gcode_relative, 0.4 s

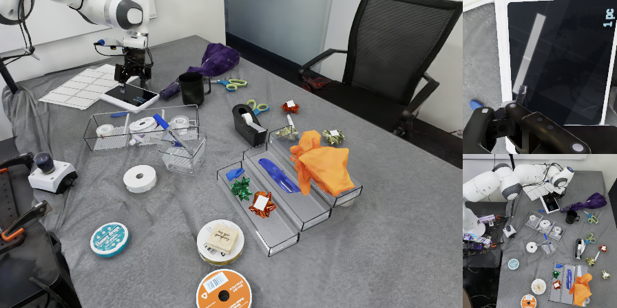R 619 275 16, -33 -7 -94, 91 23 -34, 88. Camera 245 -732 572, 48 58 -66, 75 -66 -3

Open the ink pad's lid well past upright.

G91 G1 X0.4 Y0.0 Z-4.5 A0.1 B-0.1 C-0.2 S88.0
